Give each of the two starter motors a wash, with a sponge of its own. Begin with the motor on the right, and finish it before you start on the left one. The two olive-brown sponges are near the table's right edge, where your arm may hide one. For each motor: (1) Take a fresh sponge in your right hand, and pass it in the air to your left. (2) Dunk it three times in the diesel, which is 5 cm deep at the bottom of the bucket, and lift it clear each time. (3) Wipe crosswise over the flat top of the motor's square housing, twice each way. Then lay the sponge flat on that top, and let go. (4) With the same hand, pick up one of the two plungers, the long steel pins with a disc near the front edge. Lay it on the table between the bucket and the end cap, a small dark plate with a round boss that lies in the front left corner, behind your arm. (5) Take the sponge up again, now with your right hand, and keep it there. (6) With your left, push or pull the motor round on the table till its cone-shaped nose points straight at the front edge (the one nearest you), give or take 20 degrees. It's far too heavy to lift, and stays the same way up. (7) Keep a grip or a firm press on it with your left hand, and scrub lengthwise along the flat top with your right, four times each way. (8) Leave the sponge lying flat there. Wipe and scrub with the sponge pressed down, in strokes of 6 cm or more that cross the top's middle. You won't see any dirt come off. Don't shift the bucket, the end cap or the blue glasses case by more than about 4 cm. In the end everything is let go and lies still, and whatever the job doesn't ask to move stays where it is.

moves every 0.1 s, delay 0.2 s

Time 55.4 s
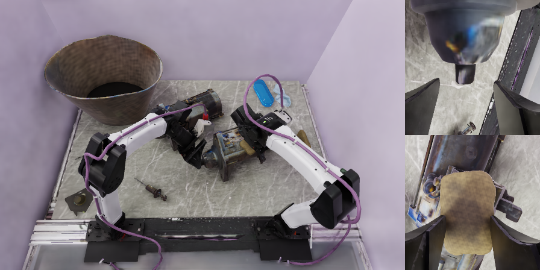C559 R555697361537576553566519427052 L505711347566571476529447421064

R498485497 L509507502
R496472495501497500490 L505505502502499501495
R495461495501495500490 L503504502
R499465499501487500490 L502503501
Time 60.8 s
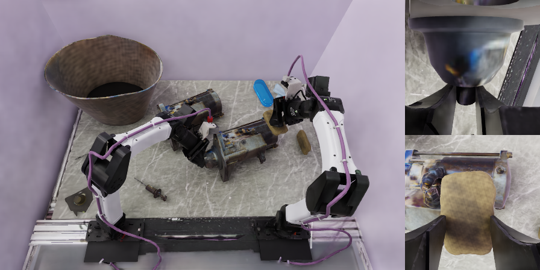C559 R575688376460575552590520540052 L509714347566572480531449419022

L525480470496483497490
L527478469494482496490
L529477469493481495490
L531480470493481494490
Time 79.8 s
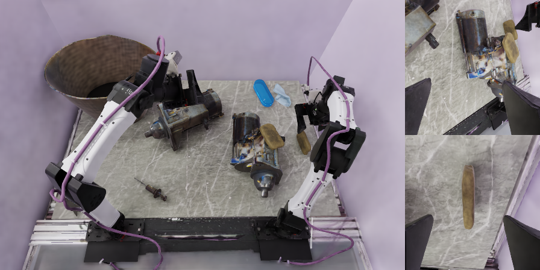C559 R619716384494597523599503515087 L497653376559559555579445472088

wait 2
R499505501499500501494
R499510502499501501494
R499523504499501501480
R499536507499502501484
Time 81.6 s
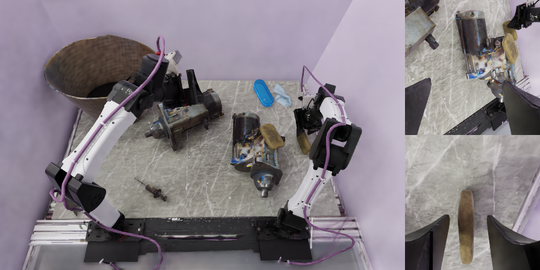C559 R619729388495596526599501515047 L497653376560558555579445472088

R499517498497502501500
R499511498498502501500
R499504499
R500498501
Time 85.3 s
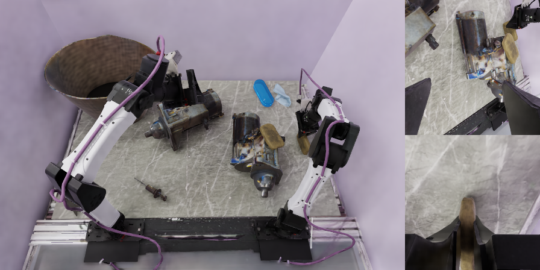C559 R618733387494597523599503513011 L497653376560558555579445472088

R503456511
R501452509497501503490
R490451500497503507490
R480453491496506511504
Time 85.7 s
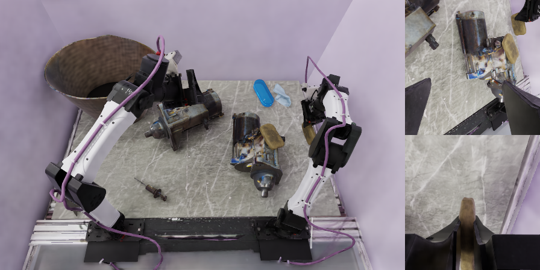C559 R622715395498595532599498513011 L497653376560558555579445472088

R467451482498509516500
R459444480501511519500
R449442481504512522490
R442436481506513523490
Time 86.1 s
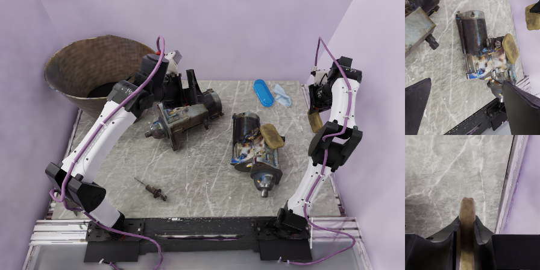C559 R617698395493593535600505507011 L497653376560558555579445472088

R432439482507513525504
R424444483507512527500
R416458484505511529500
R412468485503511531490
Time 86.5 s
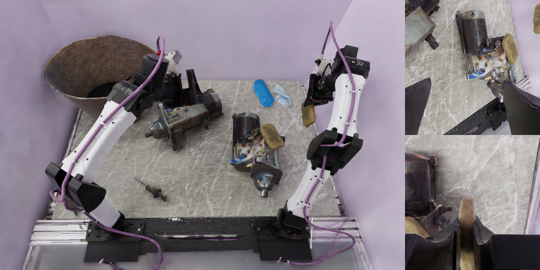C559 R600679391482587545598522497011 L497653376559558555579445472088

R410479489501510531490
R412483497502510531504
R412489502502510529500
R413493505502509528500
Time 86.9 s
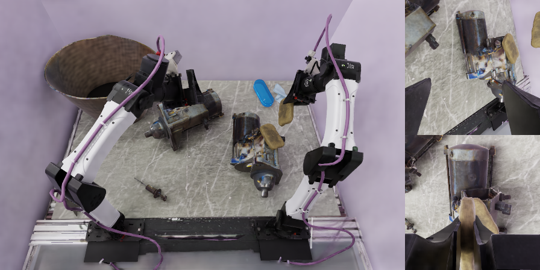C559 R573670383464580548589545491011 L497653376559558555579445472088

R413500506502508527490
R413504508501507526490
R413509509501506525504
R412509510501506525500
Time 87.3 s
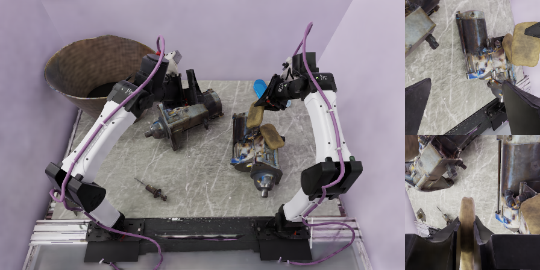C559 R546671379450573548577562485011 L497653376559558555579445472088

R415503512501506524500
R419494514501507523490
R437474521504508518490
R453465527504508513504
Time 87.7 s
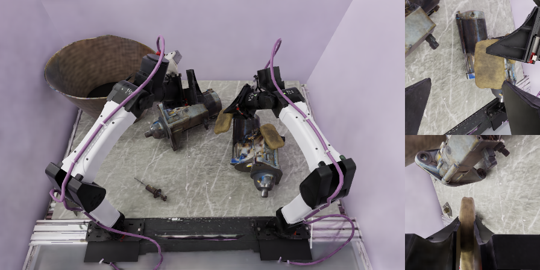C559 R523676377439565545565574482011 L497653376559558555579445472088

R474476527502507508500
R487485525502506505500
R496501516500504502490
R497507513500503501490
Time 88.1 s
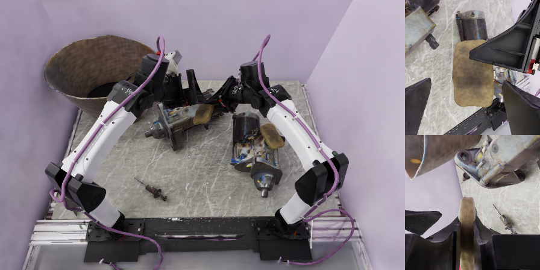C559 R508666380433556549555582482011 L497653376559558555579445472088

R497507512500502500504
R497507512
R497506511
R498502509502501501490
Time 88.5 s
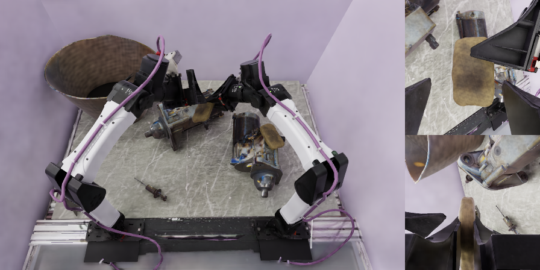C559 R508666381433556550554582480011 L497653376559558555579445472088

R499496506503501501490
R499493503503501502504
R500495501
R501497499
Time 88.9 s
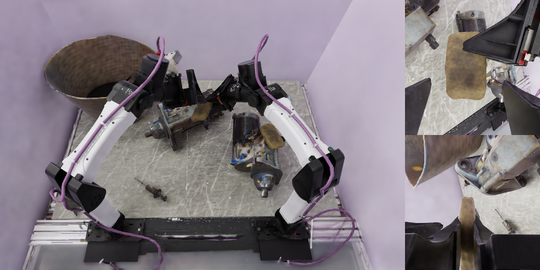C559 R507668383434556550554582479011 L497653376559558555579445472088

R501499498500500500490
R501499498
R501500497500500500504
R501500498
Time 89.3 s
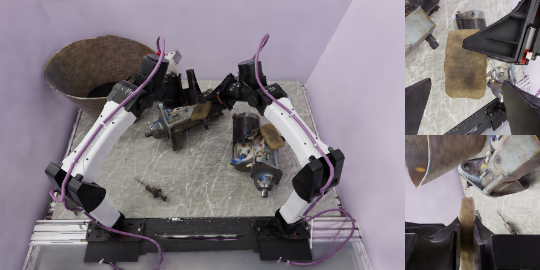C559 R507667384434555551553583480011 L497653376559558555579445472088

R501500498
R501500498500500499490
R501500498
R501500498500499500504
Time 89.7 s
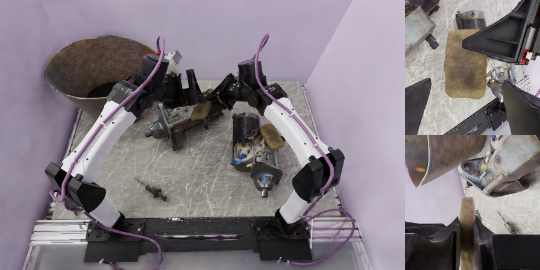C559 R507667384434555551553583480011 L497653376559558555579445472088

R501500497
R501500497
R501501498499500499490
R501502499
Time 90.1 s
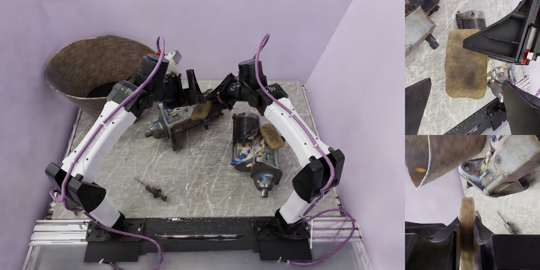C559 R507666384434554552553583481011 L497653376559558555579445472088

R500503500499500499504
R501503500
R500503500 L505505502501501500500
R500503500499500499490 L510511505501503500500
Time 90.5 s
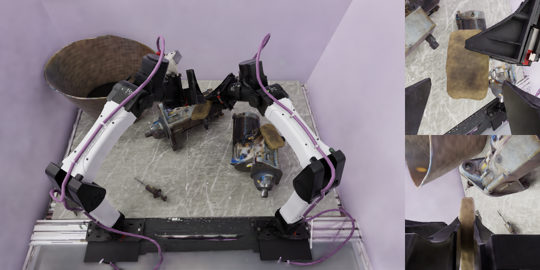C559 R507666384434554552553583481011 L497653376559558555579445472088

R500503500 L513515504
R500502500499500500504 L516515503502502499500
L517514502503502499500
L518511500503502499500
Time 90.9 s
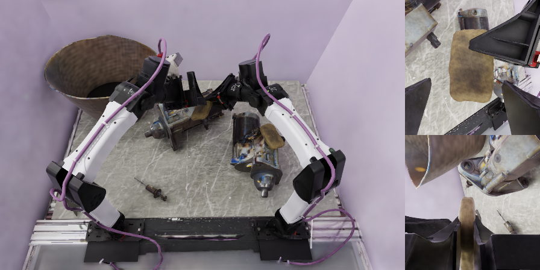C559 R508666383434555551553582480011 L498658376559560554580446473088

R500501501500500500490 L516504500504502498500
L513498501505501497500
R500501501500500500504 L510496501504501497500
L509494500504501497500
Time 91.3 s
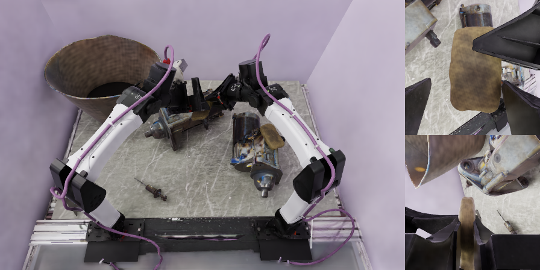C559 R508666383434555551553582480011 L500662376559561553580447473088

L508492499504501497500
R499501501500500500490 L508492499503501498500
L508493498503501498500
R499501501500500500504 L506494498503501498500
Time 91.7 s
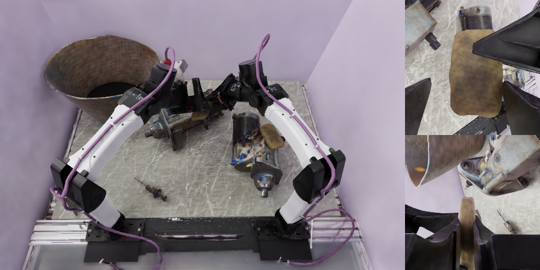C559 R508666383434555551553582480011 L501663377559560554580447473088

L504494500
L501496501
R500501501500500500490
hold
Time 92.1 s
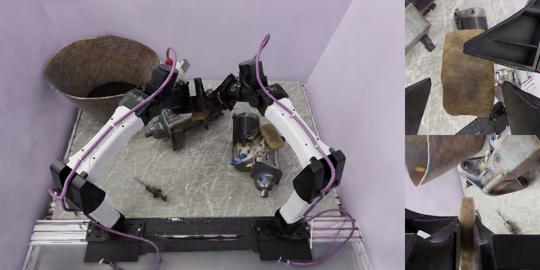C559 R508666383434555551553582480011 L503661376561557555579446470088

R500501501500500500504 L500502500
L500502500
L500502500
R500501501500500500490
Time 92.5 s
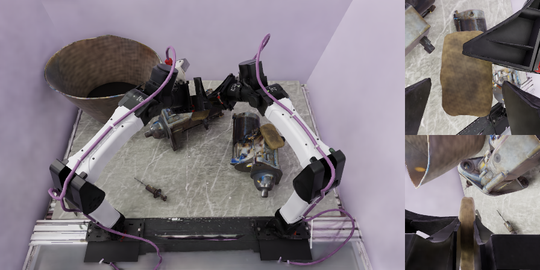C559 R508666383434555551553582480011 L503661376561557556578446470088

hold
R500500501500500500504
R499500500
hold
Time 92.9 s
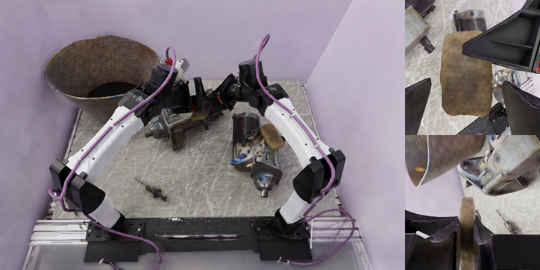C559 R508667383434555551553582480011 L503661376561557556578446470088

R500499500500500500490
hold
R500499500500500500504
hold
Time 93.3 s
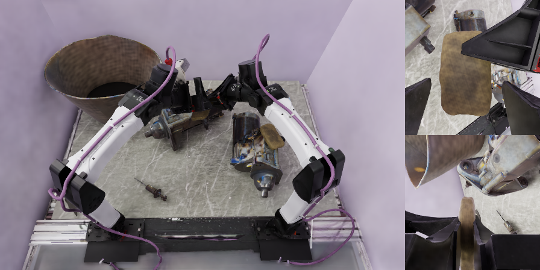C559 R508667383434555551553582480011 L503661376561557556578446470088

hold
R500499500500500500490
hold
R500499500501500500504 L500503500
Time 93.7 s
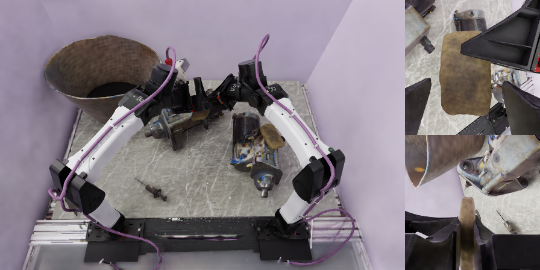C559 R508667383434555551553582480011 L503661376561557556578446470088

L501504499
L501505499
R500498500501500500490 L502505499
L502502499
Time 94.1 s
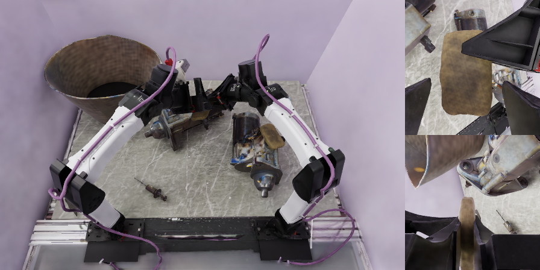C559 R507667383434555551553582480011 L503662376560558555579446471088

R500498500501500500504 L502499500
L501496501
L501494501
R500499500500500500490 L501494501
